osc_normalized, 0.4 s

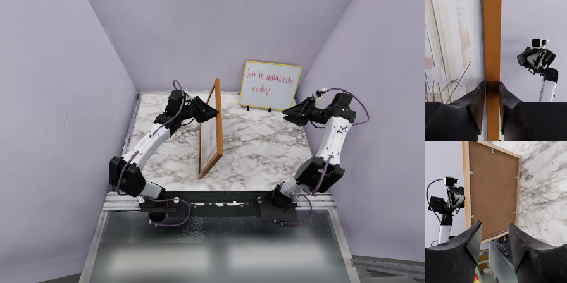R 314 -301 334, 62 71 -32, 2 -41 -91, 41. L 332 22 318, 52 -80 -29, 2 -33 94, 20. Camera -187 38 959, 49 -1 -87, 0 -100 1

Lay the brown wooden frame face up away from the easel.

[0.003, -0.006, 0.009, -0.006, -0.010, -0.001, 0.05, 0.002, -0.288, -0.102, 0.265, 0.013, -0.018, 1.00]
